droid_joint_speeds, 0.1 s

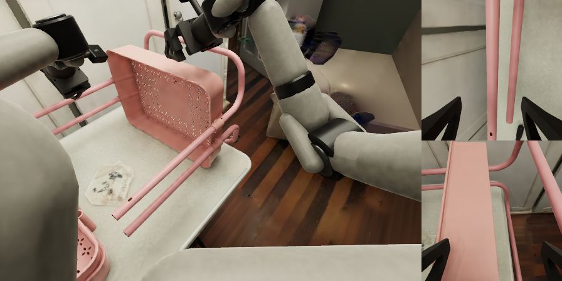R joints -38 -10 -20 -107 20 85 -7, 602 126 323, 56 59 -58, 72 -70 -1, 89. L joints -53 65 -40 -105 -2 74 -43, 569 442 239, 42 43 -80, -50 -63 -60, 61. Torso joints 484. Base. Camera 65 58 530, 71 0 -71, -1 -100 -2

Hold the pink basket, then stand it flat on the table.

[-0.78, -0.24, -0.11, 1.21, 0.00, -0.03, -0.54, 0.01, -0.10, -0.03, -0.25, 0.16, 0.21, -0.08, 0.18, 0.40, 0.000, 0.000, 0.000, 0.00]
